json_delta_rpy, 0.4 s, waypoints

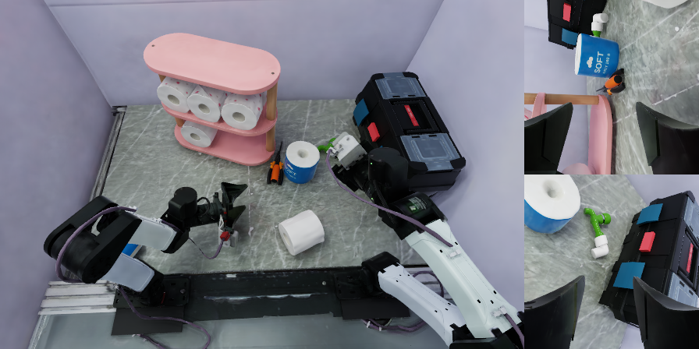R 270 -259 232, 89 11 -43, 38 -70 61, 55. L 240 46 99, 26 -94 -20, -39 9 -92, 75. Camera -155 12 860, 53 -3 -85, -4 -100 1

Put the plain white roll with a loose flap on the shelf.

{"right": {"position": {"x": 1.7, "y": -0.1, "z": -2.4}, "rotation": {"roll": 0.1, "pitch": 0.2, "yaw": -0.1}}, "left": {"position": {"x": -80.7, "y": -63.3, "z": 1.6}, "rotation": {"roll": 0.3, "pitch": 4.8, "yaw": -12.1}}}
